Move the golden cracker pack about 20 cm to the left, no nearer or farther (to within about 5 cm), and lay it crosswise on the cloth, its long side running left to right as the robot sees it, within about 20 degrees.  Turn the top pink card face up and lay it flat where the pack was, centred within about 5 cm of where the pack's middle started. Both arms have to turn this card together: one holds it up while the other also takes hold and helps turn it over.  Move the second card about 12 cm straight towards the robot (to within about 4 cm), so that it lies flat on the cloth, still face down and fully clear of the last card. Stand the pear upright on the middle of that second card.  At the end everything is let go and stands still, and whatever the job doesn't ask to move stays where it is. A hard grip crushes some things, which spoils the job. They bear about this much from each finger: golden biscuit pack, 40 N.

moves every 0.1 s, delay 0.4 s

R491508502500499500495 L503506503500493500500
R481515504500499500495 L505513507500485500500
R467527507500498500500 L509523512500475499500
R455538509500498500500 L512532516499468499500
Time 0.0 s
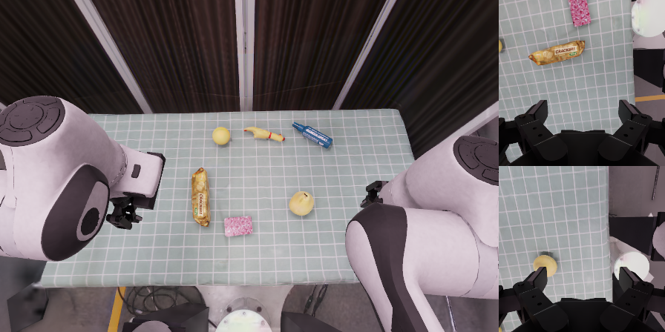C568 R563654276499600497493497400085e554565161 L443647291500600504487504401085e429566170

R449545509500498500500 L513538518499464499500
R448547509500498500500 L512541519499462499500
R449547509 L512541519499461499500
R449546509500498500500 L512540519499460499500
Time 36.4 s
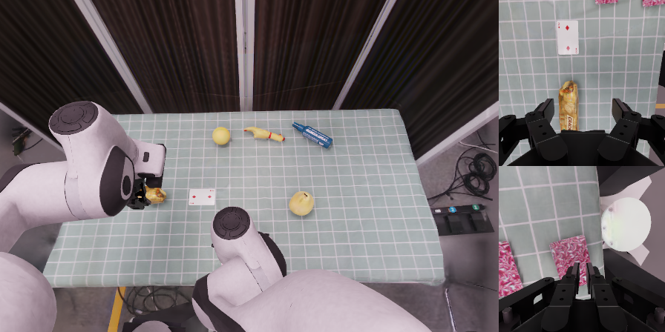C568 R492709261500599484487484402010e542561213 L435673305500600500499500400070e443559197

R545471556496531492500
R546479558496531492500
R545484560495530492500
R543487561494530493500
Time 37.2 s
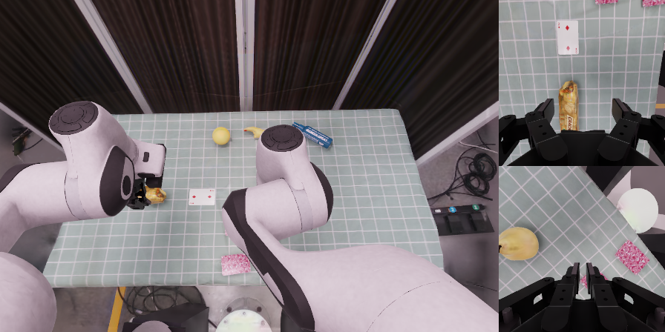C568 R518684290504598482432489427010e548559206 L435673305500600500499500400070e443559197

R538499557494527494500
R534510548494524494500
R522524528495516496500
R513533511495509497500
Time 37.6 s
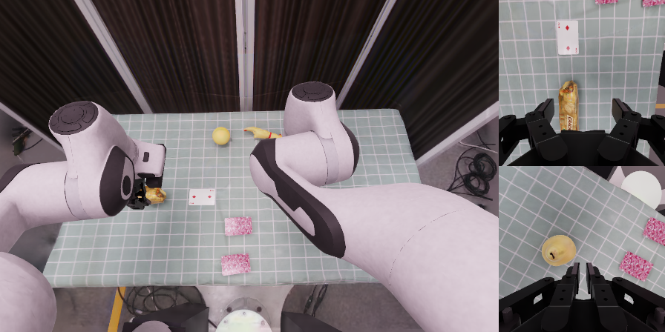C568 R531679308504598479413493452010e553561218 L435673305500600500499500400070e443559197

R506532501496504498500
R503528499498502498500
R503517501
R503509501
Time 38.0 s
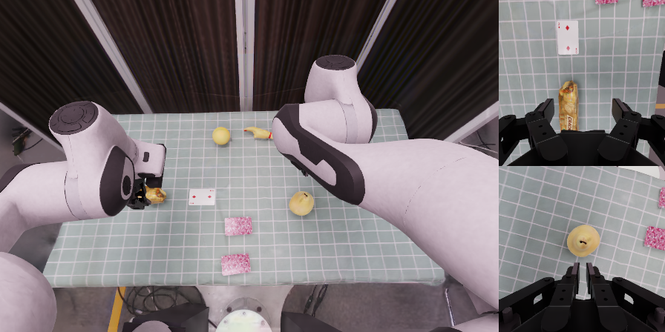C568 R541682320502597475404495473010e557565230 L435673305500600500499500400070e443559197

R503504501
R504502501
R504502501
R503502501
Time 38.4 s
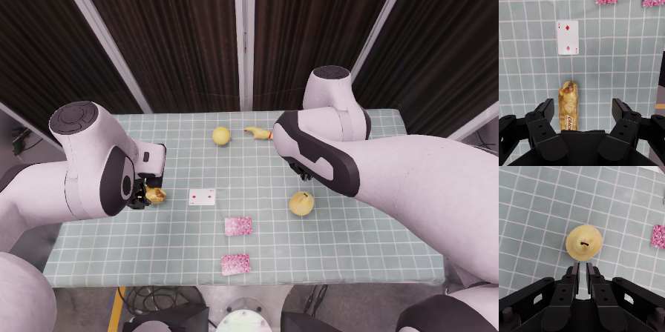C568 R541689319502596472403495475010e558567235 L435673305500600500499500400070e443559197

R502502501
R501502500
hold
hold
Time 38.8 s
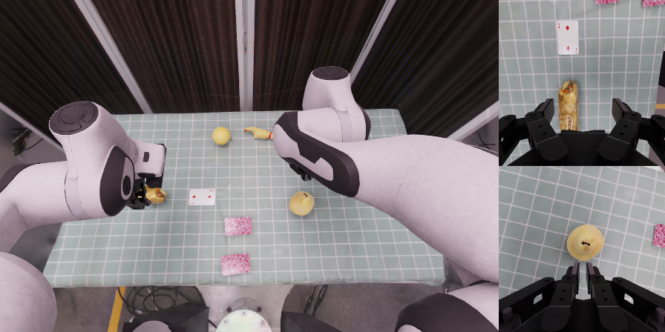C568 R541690319503596472403496475010e558568235 L435673305500600500499500400070e443559197

hold
hold
hold
hold
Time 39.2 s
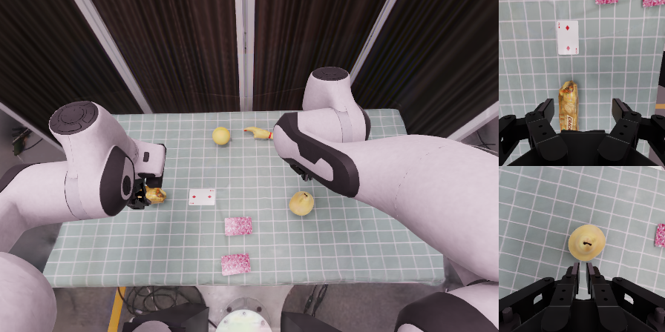C568 R542690319503596472403496476010e558568235 L435673305500600500499500400070e443559197

R500503498500500500540
R500506495500500500540
R500509492500500500540
R500511490500500500540
R500511489500500500540
R500511488500500500540
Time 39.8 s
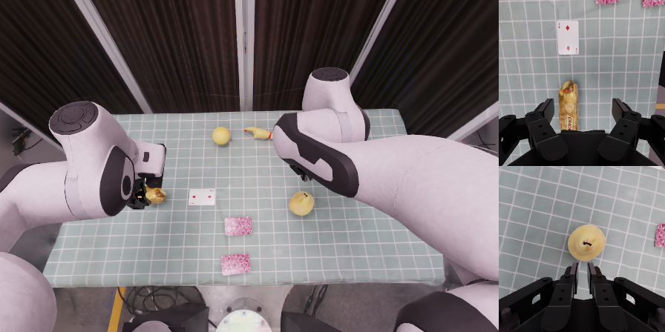C568 R542690319503596472403496475017e558568235 L435672305500600500499500400070e443559197

R500511489500500500539
R501511489500500500531
R501517488500500500522
R501523487501500500514
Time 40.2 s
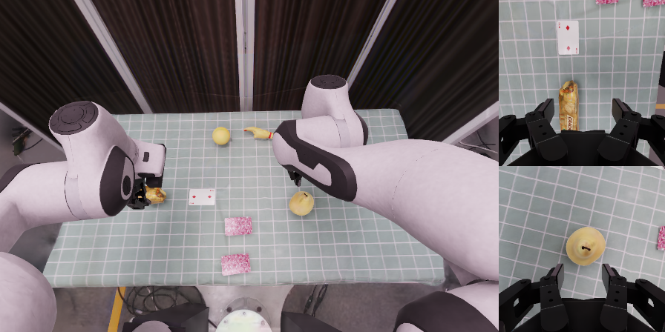C568 R542694317503596472403496475050e558568235 L435672305500600500499500400070e443559197

R502531487500500499506
R502535487
R501527491
R501525493
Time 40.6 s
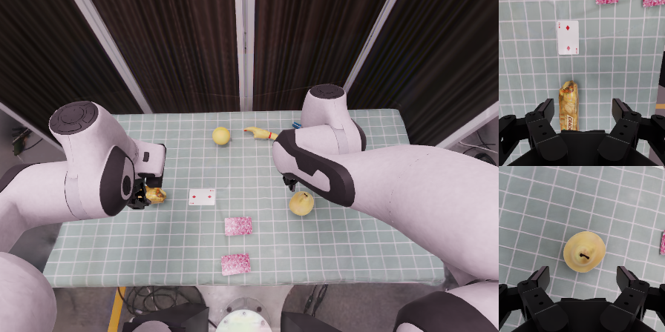C568 R542698314503596472403496475082e558568236 L435672305500600500499500400070e443559197

R501522494
R501516496
R500515496
R500514497
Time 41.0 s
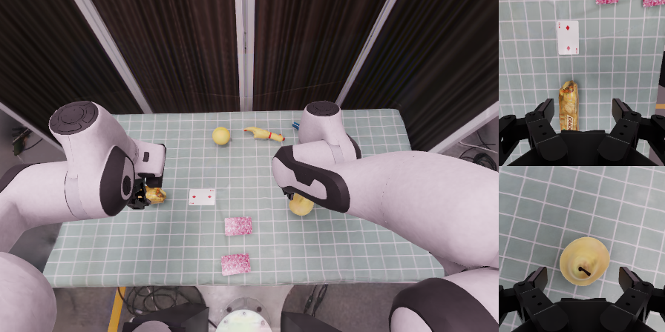C568 R542707310504596472403497475085e558570238 L435672305500600500499500400070e443559197

R500513497
R500510498
R500509498
R500508498
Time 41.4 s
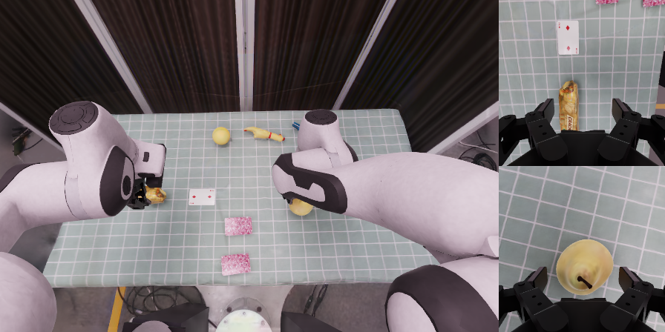C568 R542713309504596472403497475085e558571241 L435672305500600500499500400070e443559197

R500509498
R500509497
R500509497
R500507498
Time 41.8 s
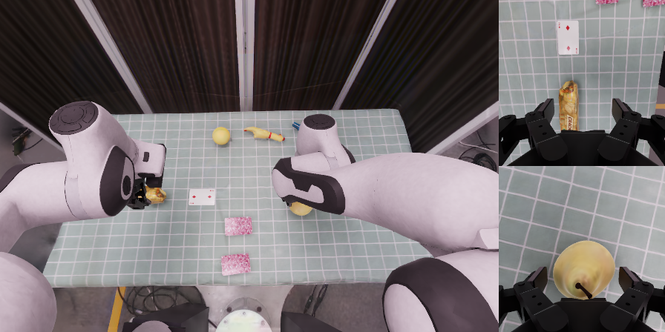C568 R542716308504596472403497475085e558572242 L435672305500600500499500400070e443559197

R501504499
hold
hold
hold
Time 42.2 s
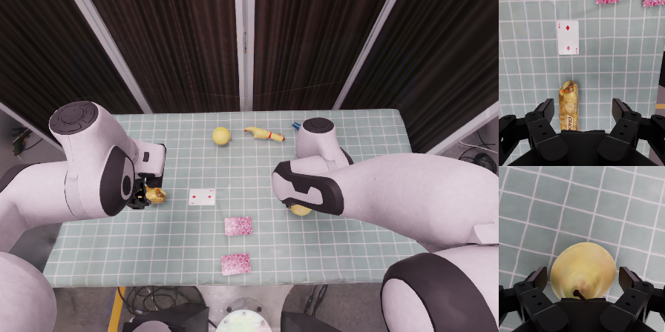C568 R542718307504596472403497475085e559573243 L435672305500600500499500400070e443559197

hold
R500500501501500500460
R500500501501500500460
R500500500500500500463
R500500499500500501471
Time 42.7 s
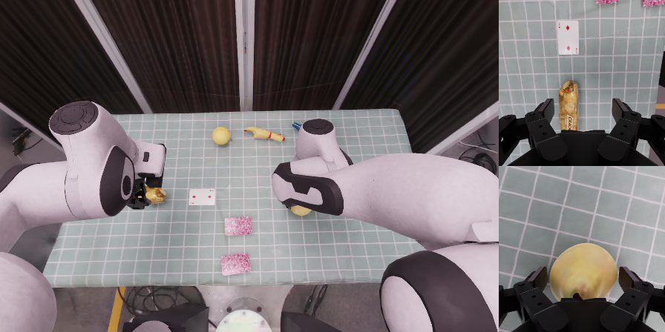C568 R542719307504596472403497475085e559573244 L435672305500600500499500400070e443559197

R500500499500500501472
R500500499500500501472
R500500499500500501472
hold
